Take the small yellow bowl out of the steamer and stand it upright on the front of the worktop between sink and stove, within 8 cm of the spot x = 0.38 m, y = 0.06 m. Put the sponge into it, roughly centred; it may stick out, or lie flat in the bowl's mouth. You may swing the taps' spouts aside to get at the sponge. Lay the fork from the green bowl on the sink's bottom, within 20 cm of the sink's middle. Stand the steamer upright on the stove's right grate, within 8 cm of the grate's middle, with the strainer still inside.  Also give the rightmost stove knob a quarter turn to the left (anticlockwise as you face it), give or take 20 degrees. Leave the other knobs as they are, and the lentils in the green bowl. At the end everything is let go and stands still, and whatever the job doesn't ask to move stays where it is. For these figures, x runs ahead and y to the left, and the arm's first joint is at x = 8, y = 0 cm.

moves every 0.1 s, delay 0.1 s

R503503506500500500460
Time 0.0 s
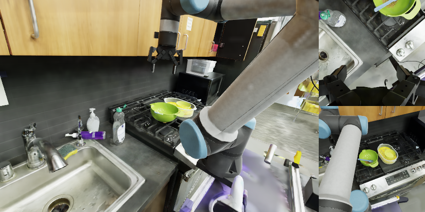C524 R510535411500600499598500520085

R506506512501500500460
R513513525502500500460
R519520536
R527528552503500501460
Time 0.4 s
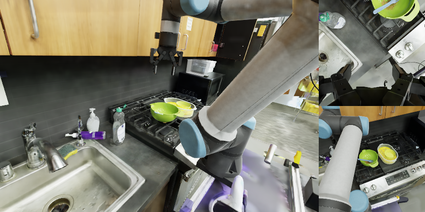C524 R512537415500600501598500520056

R534535564504500501468
R539540574504500501479
R543544580505500501479
R545546584505500501493
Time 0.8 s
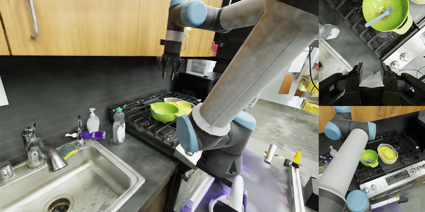C524 R519544431499600504598500520024

R546547585505500501500
R546547586505500501500
R546548586505500501500
R546548586505500501500
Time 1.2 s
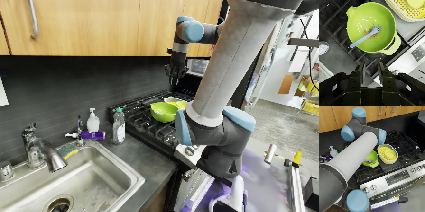C524 R529555452498600509598500520024

R546548586505500501500
R546548586505500501500
R546548586505500501500
R546546585505500501500
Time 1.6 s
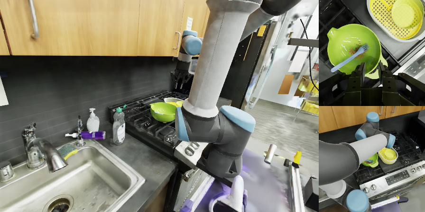C524 R540566473497599514598500520024

R545545584505500501500
R540541575505500501500
R536537567504500501500
R528529552504500501500
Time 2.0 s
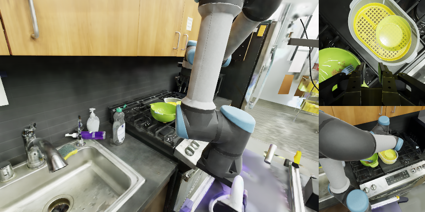C524 R550576493496598518598500521024

R521523539
R514515525
R508510515
R505506507
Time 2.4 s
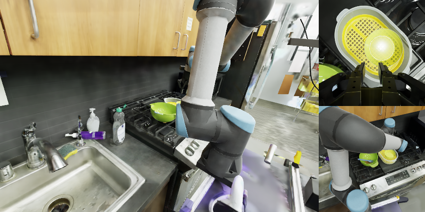C524 R554581502496598520598500521024

R502504503
R501502501
R501502500
hold
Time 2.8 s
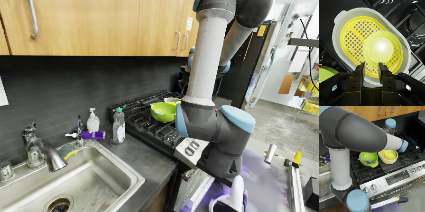C524 R555582503496598520598500520024

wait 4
R496505501500500498500
R493511503499500495500
R486523506499501490500
R480533510498501486500
R475547513498501482500
R473557516498501479500
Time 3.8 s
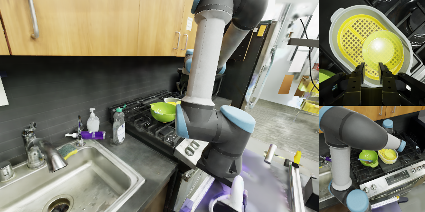C524 R552588505504598519598492520024

R479559515499501483500
R485557514499501488500
R492548511500500493500
R498541509500500496500
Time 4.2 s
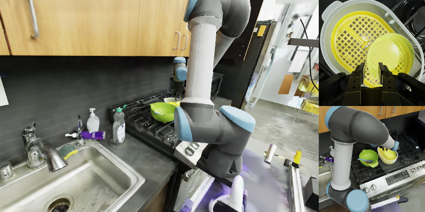C524 R547602508517597518596479519024

R501533507
R502528506
R502520504
R501513503
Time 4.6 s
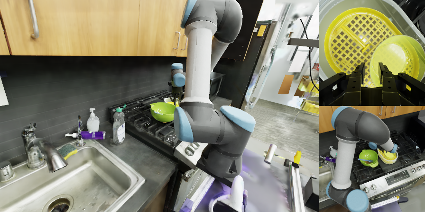C524 R548610510519597518596478519024

R501507502
R500503501
hold
hold
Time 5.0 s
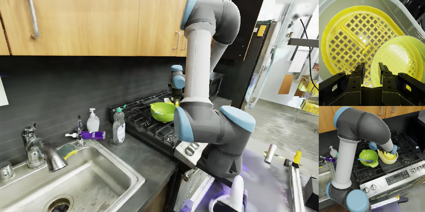C524 R548612510519597518596478519024

hold
hold
R500499500500500500476
R500499500500500500476
R500499500500500500476
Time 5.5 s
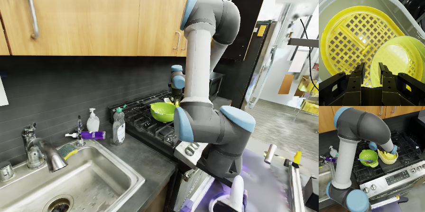C524 R548612510519597518595478519023

hold
R499493496501500499491
R498487491501500497495
R497475482503499495495
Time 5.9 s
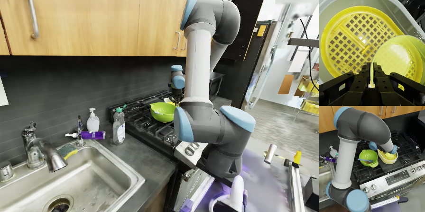C524 R548611510520596518595477519005

R495464474505499492495
R492452458506499490495
R489442446507499487495
R482443429507500487495
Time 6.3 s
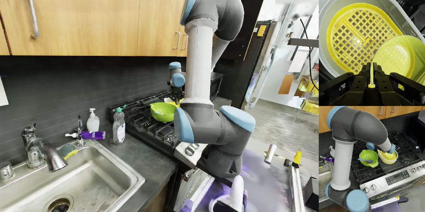C524 R547602503526594522593470519005

R477447417507501487495
R470459406506503489495
R466470400505504491495
R462482396505504493495
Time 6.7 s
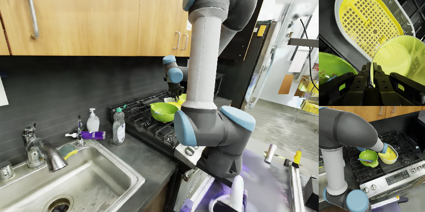C524 R541590483536590526590459516005

R459490394504505495495
R456498394504504496495
R455502394504504496495
R453509396503503498495
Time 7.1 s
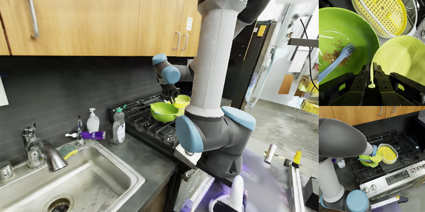C524 R530588458541587528589455511005

R451515397502503499495
R449525401500502501495
R447534405498501503495
R446543409496500506495
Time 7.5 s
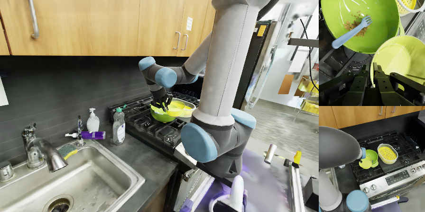C524 R518592434541587528589455509005

R445550412495499508495
R445559416493497510495
R446564419492497512495
R451570428492496513495
